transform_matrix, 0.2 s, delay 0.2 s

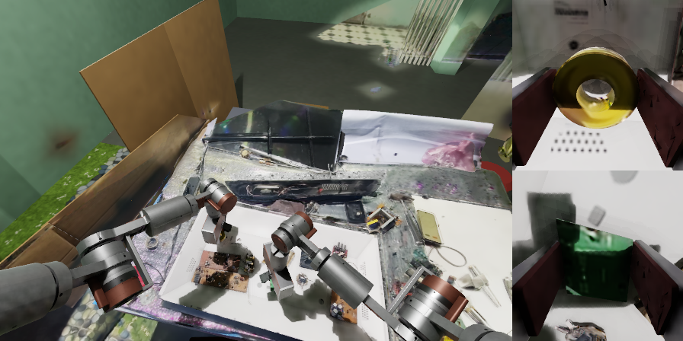R 374 -73 36, 0 0 -100, 96 29 0, 40. L 555 137 43, 0 0 -100, -97 23 0, 46. Base. Camera 62 -2 922, 70 -1 -72, -1 -100 0
right matrix: -0.288 0.958 0.001 0.374 0.958 0.288 0.003 -0.073 0.002 0.002 -1.000 0.036; gripper: 0.040
left matrix: -0.228 -0.974 0.003 0.555 -0.974 0.228 0.001 0.137 -0.002 -0.003 -1.000 0.043; gripper: 0.046
base: 0.000 0.000 0.000

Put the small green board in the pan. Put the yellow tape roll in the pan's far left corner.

right matrix: -0.278 0.961 0.003 0.378 0.961 0.278 0.005 -0.075 0.004 0.004 -1.000 0.026; gripper: 0.000
left matrix: -0.231 -0.973 0.003 0.554 -0.973 0.231 0.003 0.137 -0.004 -0.002 -1.000 0.026; gripper: 0.001
